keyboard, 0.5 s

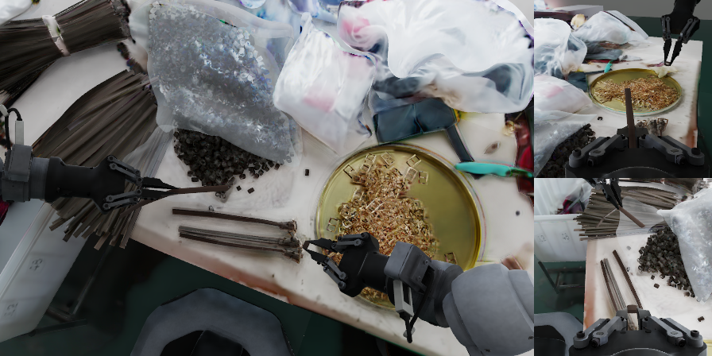R 70 688 60, -61 73 31, 45 0 89, 13. L -160 693 154, 91 41 -1, 0 -3 -100, 8. Camera 876, 0 97 25, 100 0 0

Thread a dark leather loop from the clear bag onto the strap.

R> a11 r12 s7 k1 q3 x6 L> d48 r1 s23 e13 l1 x8
